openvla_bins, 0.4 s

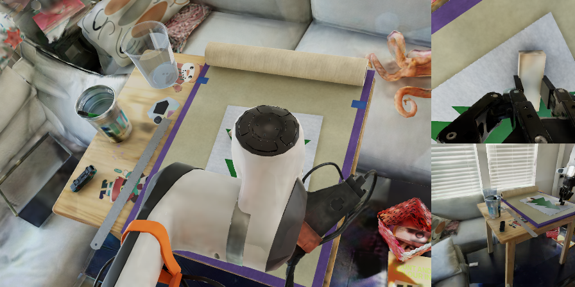R 101 131 726, 13 43 89, -76 62 -18, 26. Camera 724, -22 -52 -82

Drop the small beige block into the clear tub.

107 94 126 135 131 135 0
